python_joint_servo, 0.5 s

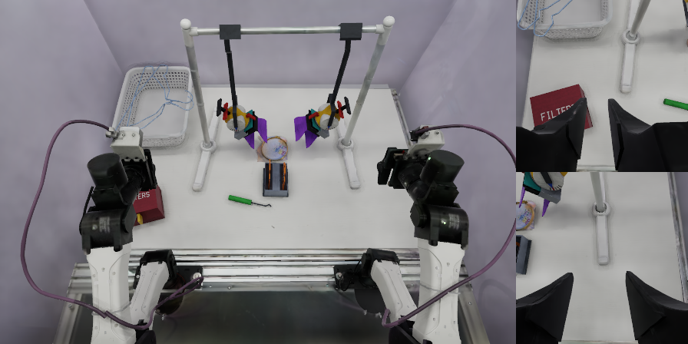R joints -8 39 62 -48 -8 -4, 223 -312 296, 91 1 -42, 1 -100 0, 57. L joints 6 37 61 -48 4 3, 219 316 295, 91 1 -42, 1 -100 0, 25. Camera -177 35 956, 50 0 -87, 0 -100 0
right.servo_j([-0.146, 0.673, 1.074, -0.829, -0.140, -0.062])
right.gripper.move(0.057)
left.servo_j([0.097, 0.653, 1.065, -0.842, 0.078, 0.048])
left.gripper.move(0.025)

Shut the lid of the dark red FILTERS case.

finish()
